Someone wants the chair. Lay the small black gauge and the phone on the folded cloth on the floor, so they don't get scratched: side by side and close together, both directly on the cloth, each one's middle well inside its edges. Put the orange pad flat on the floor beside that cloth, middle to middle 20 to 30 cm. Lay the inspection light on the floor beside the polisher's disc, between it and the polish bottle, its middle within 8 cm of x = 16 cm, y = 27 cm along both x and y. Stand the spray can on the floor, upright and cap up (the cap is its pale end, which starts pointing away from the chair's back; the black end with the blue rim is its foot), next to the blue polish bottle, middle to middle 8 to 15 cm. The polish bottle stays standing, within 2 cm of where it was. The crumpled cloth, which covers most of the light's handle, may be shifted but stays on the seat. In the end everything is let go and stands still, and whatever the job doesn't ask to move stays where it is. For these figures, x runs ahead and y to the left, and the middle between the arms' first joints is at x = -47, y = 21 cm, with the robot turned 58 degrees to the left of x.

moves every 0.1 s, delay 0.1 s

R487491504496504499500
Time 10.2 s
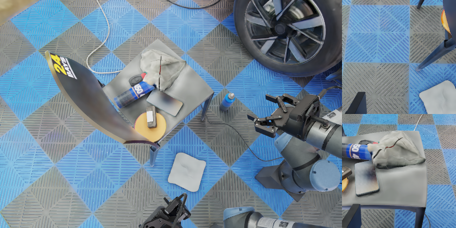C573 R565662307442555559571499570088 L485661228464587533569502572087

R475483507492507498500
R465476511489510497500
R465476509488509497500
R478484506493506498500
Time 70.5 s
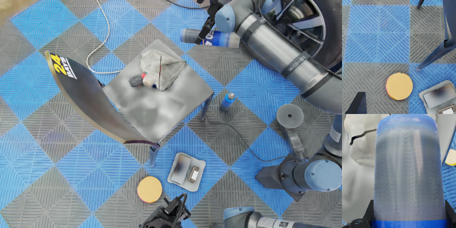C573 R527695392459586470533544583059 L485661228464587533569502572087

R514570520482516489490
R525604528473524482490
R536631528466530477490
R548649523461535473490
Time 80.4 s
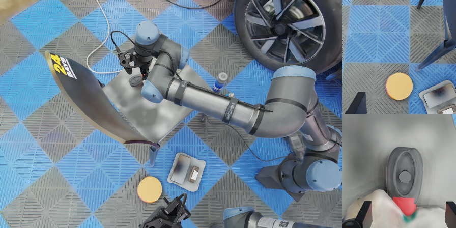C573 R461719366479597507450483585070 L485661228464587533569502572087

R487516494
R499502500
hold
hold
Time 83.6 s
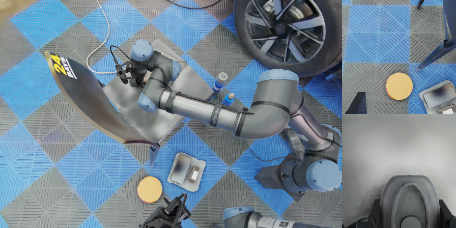C573 R454739365478597508456482588052 L485661228464587533569502572087

R500500499500500500460
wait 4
R495498497
R489497494
R485496492
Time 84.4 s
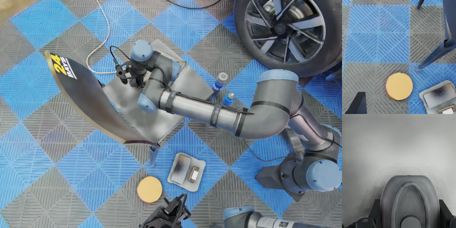C573 R453739364478597508456483588052 L485661228464587533569502572087

R485497493
R486497493
R485497493
R485496493
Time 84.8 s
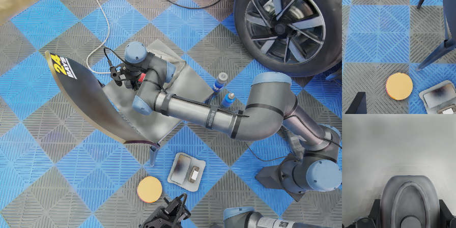C573 R448738361478597508456483588052 L485661228464587533569502572087

R485496493
R485496493
R485497493
R483487492497498507490
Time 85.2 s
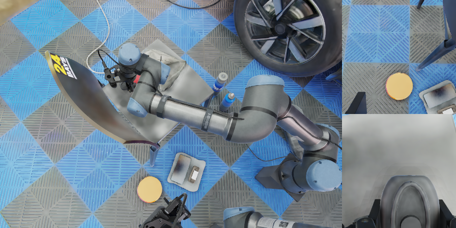C573 R442737359478597508456483588052 L485661228464587533569502572087

R482478491493497513490
R481470490491496518490
R481466492491497518490
R481464491492497518490
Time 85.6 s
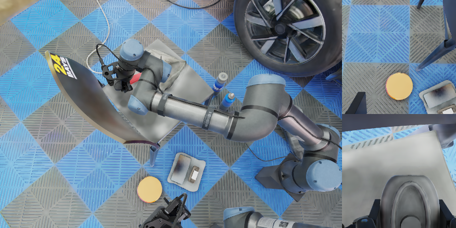C573 R436730355463593499456483588052 L485661228464587533569502572087

R482462491491496518490
R489453493493497515490
R495445496495498511490
R506439498498500506490
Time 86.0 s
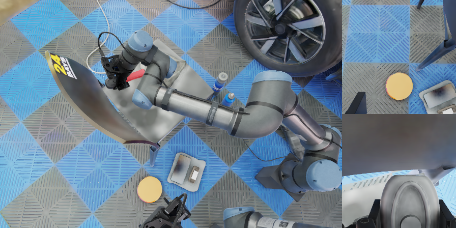C573 R430717352446583489455483588052 L485661228464587533569502572087

R512439500499502503490
R527446499498507500490
R536453499497512499490
R546459498497515498490
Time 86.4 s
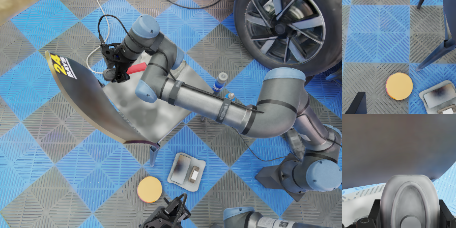C573 R436698351443582489460484590052 L485661228464587533569502572087

R547462499497516498490
R531476500498511499490
R513487500499505500490
R500496501
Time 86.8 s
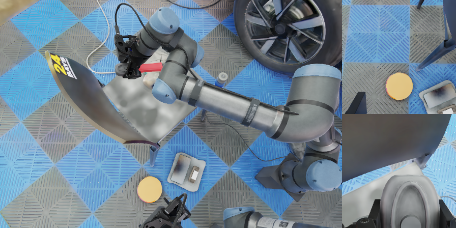C573 R450687351444583496475488596052 L485661228464587533569502572087

R500498500
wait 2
R505500506500502500490
R520505520499505499490
R544512540498511498490
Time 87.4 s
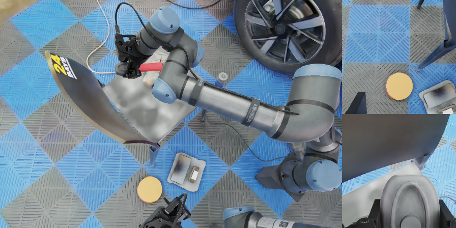C573 R450687352444583496476489596052 L485661228464587533569502572087

R569517558497517497490
R591523567495522496490
R610528571494526495490
R627532567494528495490
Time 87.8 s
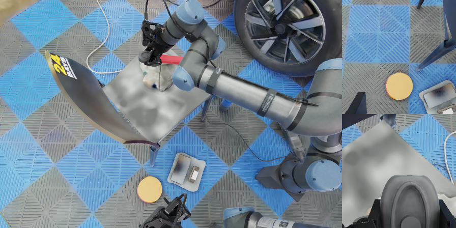C573 R476695372448585504497494600052 L485661228464587533569502572087

R639535559494530495490
R592522534496519497490
R592523526495519498490
R601527520495521498490
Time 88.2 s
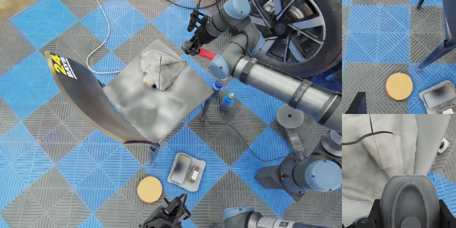C573 R517705390455589513527500596052 L485661228464587533569502572087

R638538519493528496490
R622532507495525497490
R604528499496522497490
R578521495497517498490
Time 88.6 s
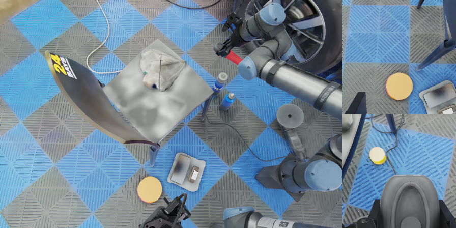C573 R559718395464591519555505583052 L485661228464587533569502572087

R548513495498510499490
R521504498499504500490
R505500499
hold
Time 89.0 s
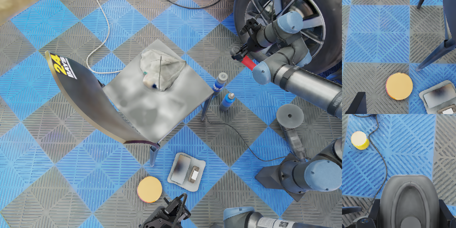C573 R576722394467592521565506576052 L485661228464587533569502572087

hold
hold
R502507503499502500490
R508531511498507499490
R518566522496514498490
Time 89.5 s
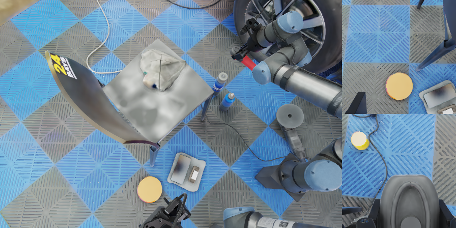C573 R576724395468592521566506575052 L485661228464587533569502572087

R531601528495521496490
R545626527494526496490
R558643518493530495490
R542596507495521497490
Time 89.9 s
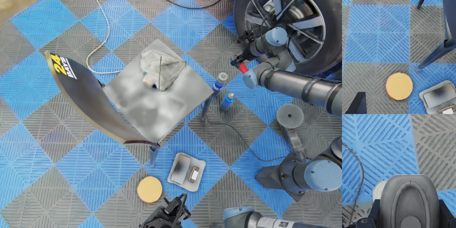C573 R588759404477595522583507555052 L485661228464587533569502572087

R548597497495522496490
R558604488496524496490
R553594488496521496490
R553585478497520497490
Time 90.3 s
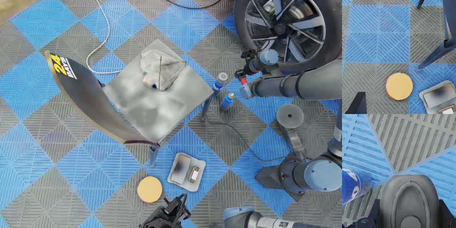C573 R610803402490597521597505524052 L485661228464587533569502572087

R555581471498521497490
R571600458496526496490
R556573462497520496490
R535544473498512497490
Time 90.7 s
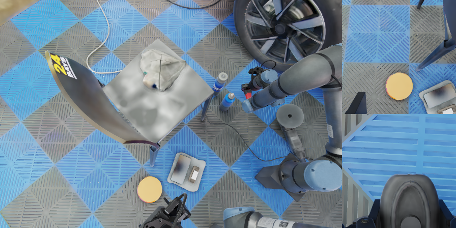C573 R627828392498598520600502501052 L485661228464587533569502572087

R516519487500505499490
R505506496
R502501499
R501502498
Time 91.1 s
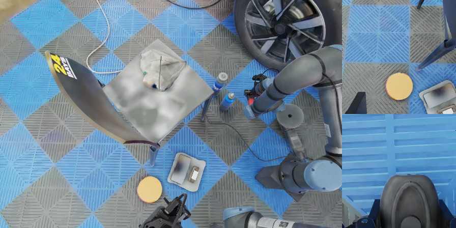C573 R633835387501598520600500494052 L485661228464587533569502572087

R501501499
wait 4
R500506499499501499490
R500512499
R500512500
R500512500
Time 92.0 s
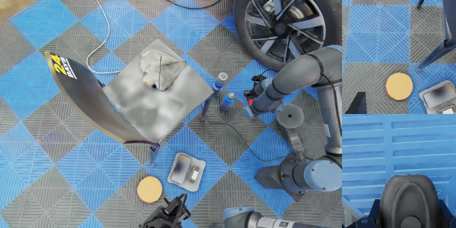C573 R634838387502598519600500493052 L485661228464587533569502572087

R499512501
R499516501
R499512501
R500510500
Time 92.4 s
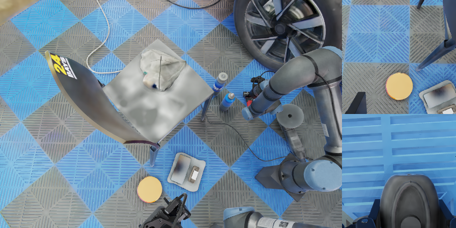C573 R634843387502598519600500493052 L485661228464587533569502572087

R500507500
R499506501
R499504501
R499502501500500500518
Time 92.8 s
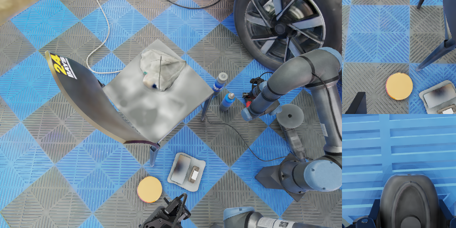C573 R634845386502598519600500493052 L485661228464587533569502572087

R500501501500500500518
R499499501500500500518
R499499501500500500513
hold
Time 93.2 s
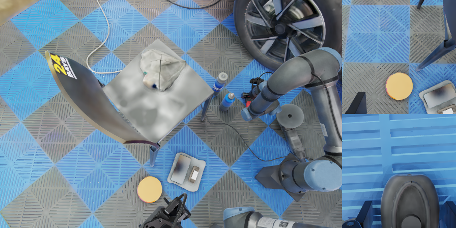C573 R634846386502598518600499493070 L485661228464587533569502572087

hold
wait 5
R500487500
R500474500
R500455500
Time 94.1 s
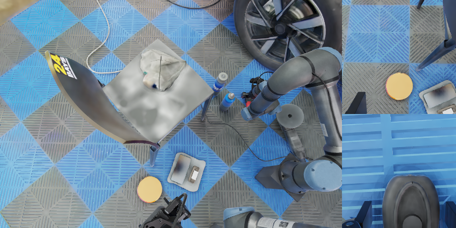C573 R633843387502598519600500493070 L485661228464587533569502572087

R500447500
R500440500
R500440500
R500440500
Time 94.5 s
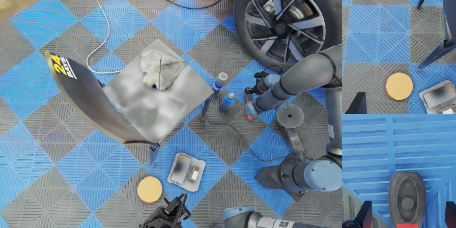C573 R633824387502598519600500493070 L485661228464587533569502572087

R501440500
R501440500
R501441500
R500462499
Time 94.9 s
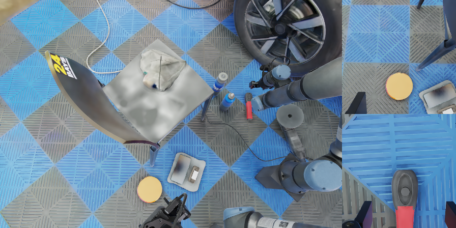C573 R633802387502598519600500493070 L485661228464587533569502572087

R501484499
R501501499
R501502499
R501502499
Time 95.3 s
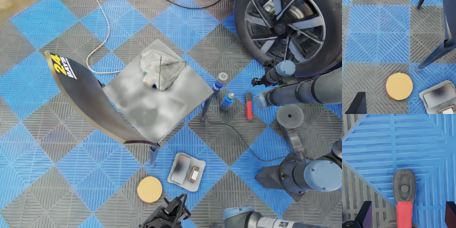C573 R633795387502598519600500493070 L485661228464587533569502572087

hold
hold
hold
hold
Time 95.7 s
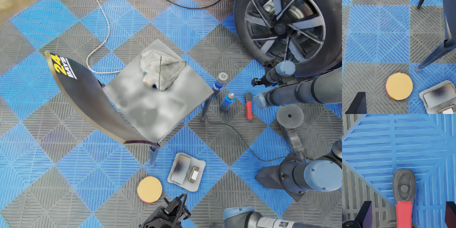C573 R633796387502598519600500493070 L485661228464587533569502572087

hold
hold
hold
hold
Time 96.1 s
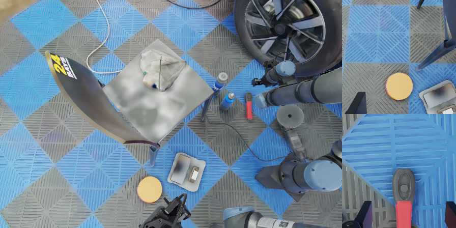C573 R633796387502598519600500493070 L485661228464587533569502572087

hold
hold
hold
hold
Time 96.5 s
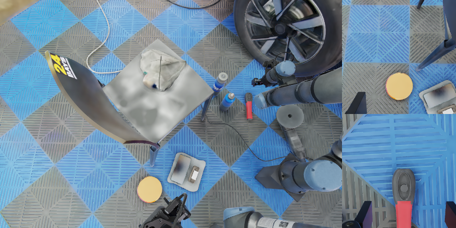C573 R633796387502598519600499493070 L485661228464587533569502572087

done
